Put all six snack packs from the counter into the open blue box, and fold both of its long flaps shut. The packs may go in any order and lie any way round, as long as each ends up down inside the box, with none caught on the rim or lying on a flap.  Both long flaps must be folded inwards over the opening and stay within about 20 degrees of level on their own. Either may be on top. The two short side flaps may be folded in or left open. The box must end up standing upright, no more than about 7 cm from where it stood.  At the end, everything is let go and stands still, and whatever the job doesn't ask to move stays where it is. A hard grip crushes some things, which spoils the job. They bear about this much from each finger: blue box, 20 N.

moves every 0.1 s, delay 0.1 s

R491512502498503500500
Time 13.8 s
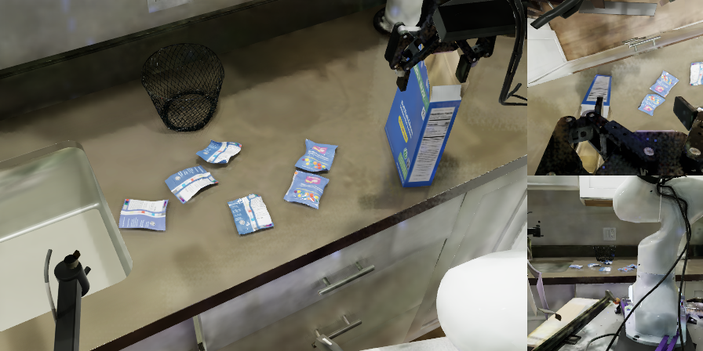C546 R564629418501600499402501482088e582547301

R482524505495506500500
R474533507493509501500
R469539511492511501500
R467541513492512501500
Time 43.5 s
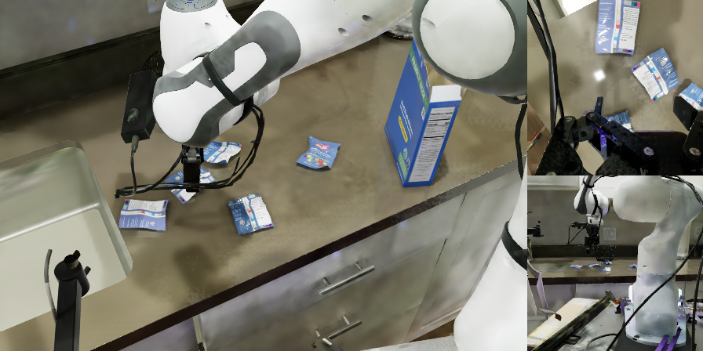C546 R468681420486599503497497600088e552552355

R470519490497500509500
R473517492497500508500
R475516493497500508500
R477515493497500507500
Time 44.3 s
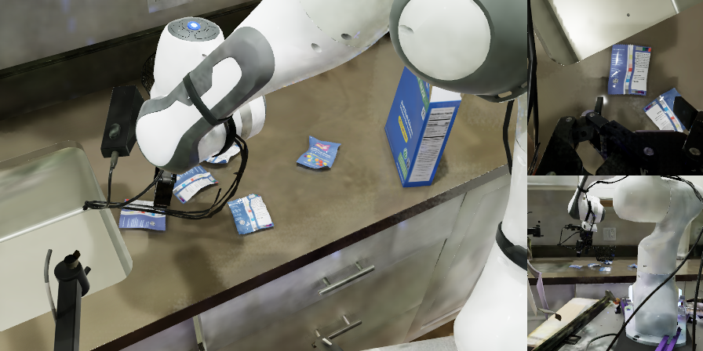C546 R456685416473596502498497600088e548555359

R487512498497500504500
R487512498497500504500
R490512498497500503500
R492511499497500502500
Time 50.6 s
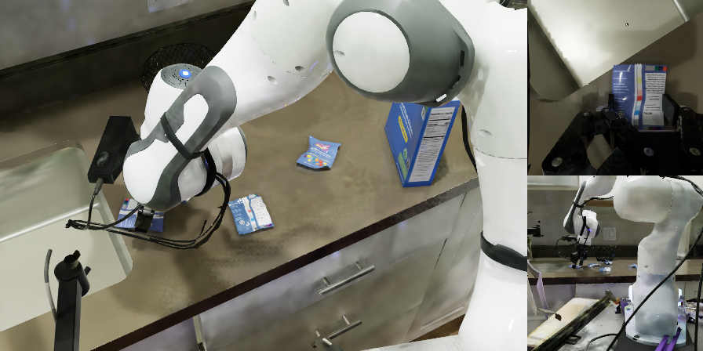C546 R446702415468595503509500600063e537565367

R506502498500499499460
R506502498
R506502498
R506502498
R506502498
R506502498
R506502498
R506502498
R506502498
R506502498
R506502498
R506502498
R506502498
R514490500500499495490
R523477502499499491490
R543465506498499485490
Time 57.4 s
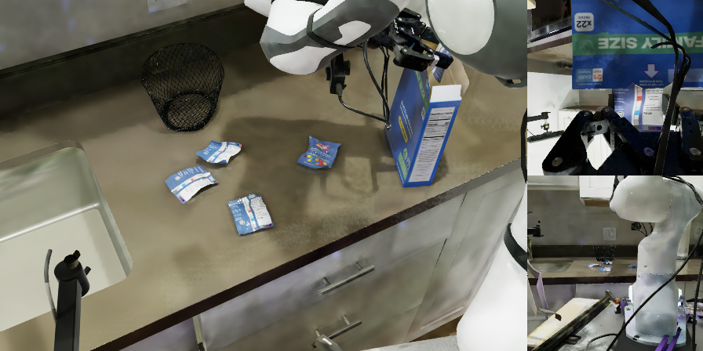C546 R579635449593537498503497600063e559550357

R504502492497501503490
R504501492497500503490
R502501492497500503490
R500500492497500503490
R498498494497500502490
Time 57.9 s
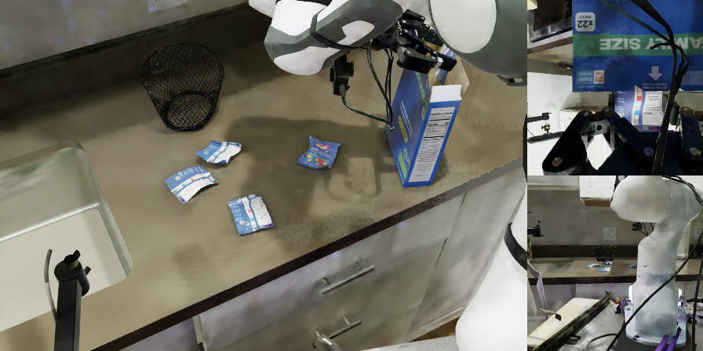C546 R581636448592538497504499600063e560550357

R498498496
R499498498
hold
hold
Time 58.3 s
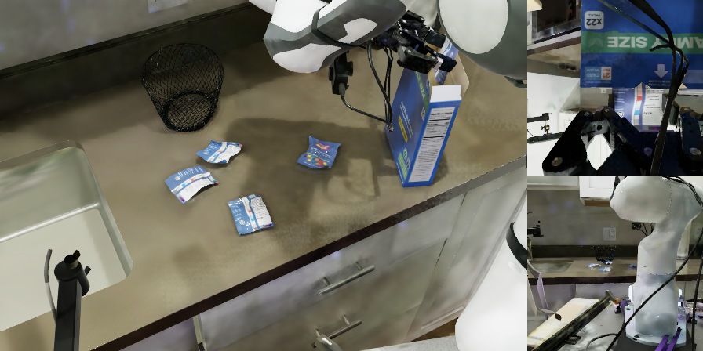C546 R580635447592540497503500600063e561549355

hold
hold
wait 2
R500500501500500499526
R500500501500500499526
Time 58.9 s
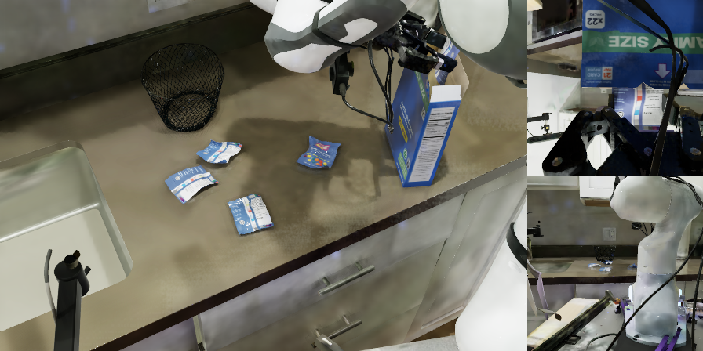C546 R580635447592540497503501600063e561549355

R500500501500500499526
R500500501500500499519
R500500501500500499510
hold
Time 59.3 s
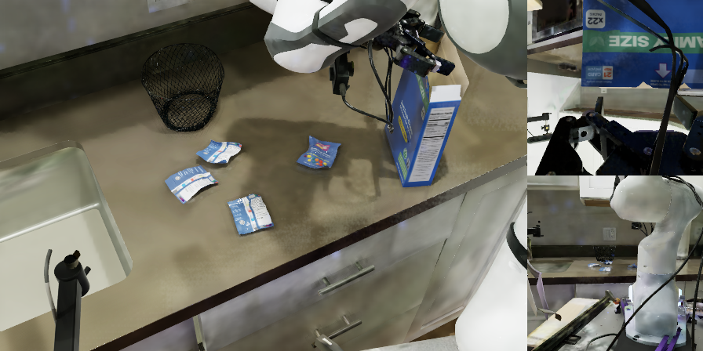C546 R580635447592540497503501600088e561549355

hold
hold
hold
hold
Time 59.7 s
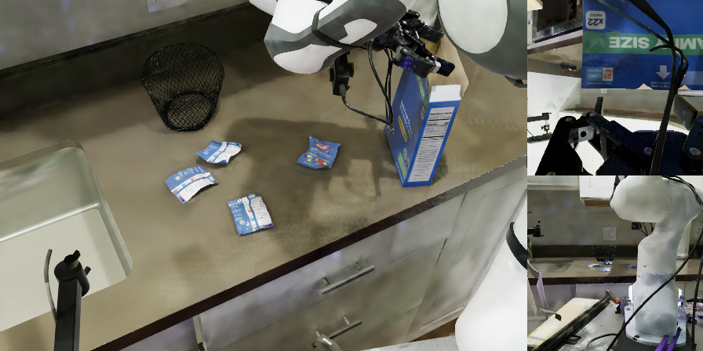C546 R580635447592539497503501600088e560549355

hold
R499498501
R485494501499498504500
R471489500498496509500
R458495499496495514500
R452503495494494518500
R454509494494494519500
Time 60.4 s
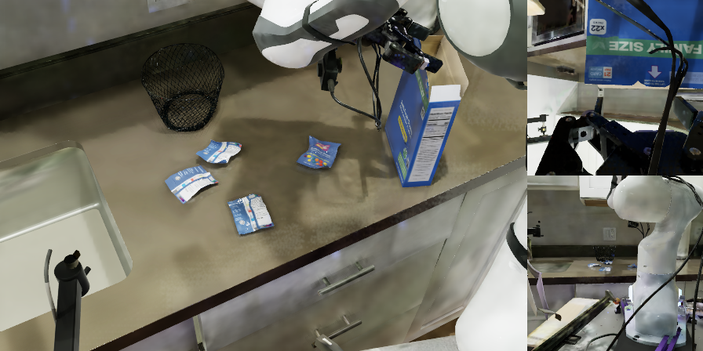C546 R571634447589546499499504600088e560549355

R455516495494493519500
R456521496494493520500
R457523496495494519500
R457524495495494520500
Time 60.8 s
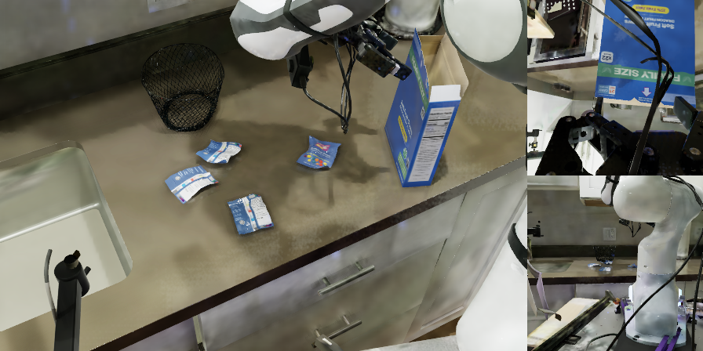C546 R560639446581558500493509599088e560549353

R456525495495493520500
R456525495495493519500
R456525494495493519500
R456527494494493519500
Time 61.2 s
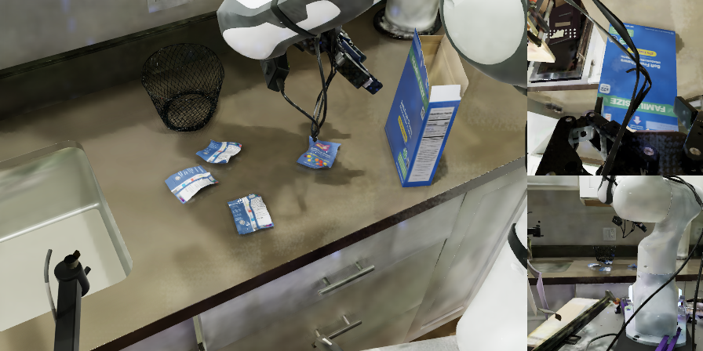C546 R548646445570571501486512598088e559549353

R457528494494493519500
R457530493494493519500
R457531493495493519500
R459531493495494518500
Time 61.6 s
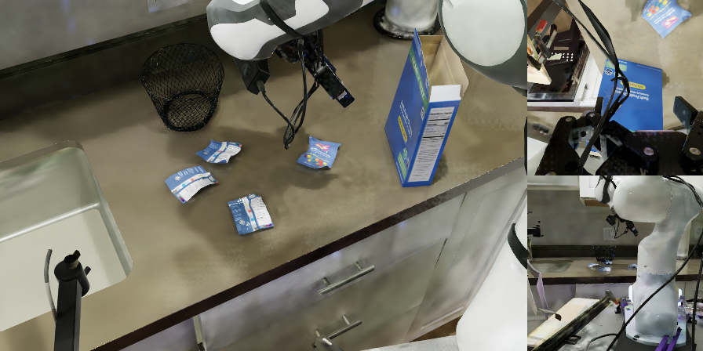C546 R534654443555583501476515596088e559549353

R458531493495494519500
R458530494495494519500
R459529495495494519500
R459528495495494519500
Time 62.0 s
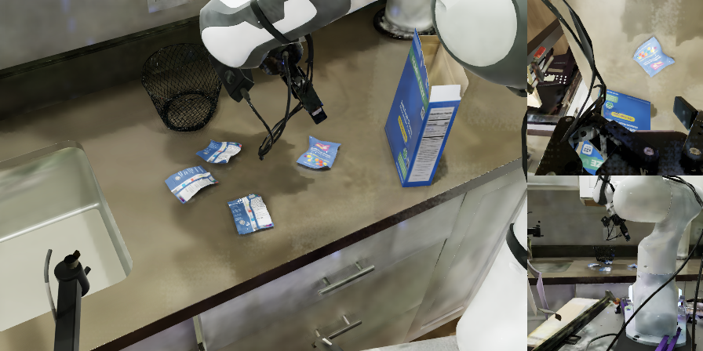C546 R523661441543590500468515594088e558549354

R458528495495494519500
R460527496495494518500
R459526496495494518500
R458526497495494519500
